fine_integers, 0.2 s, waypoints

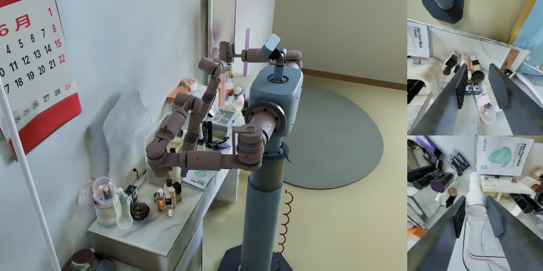R 390 -70 281, 32 -1 -95, -8 100 -4, 30. L 309 286 255, 13 20 -97, -24 96 17, 31. Camera -254 1454 1335, 31 -77 -56, -93 -37 0
39030,-7029,28090,-1278,28168,-330,3012,30922,28646,25450,-3399,29596,2801,3116

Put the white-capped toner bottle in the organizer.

42566,1302,25690,-4057,26622,869,1893,30938,28654,25466,-3479,29606,2822,2943
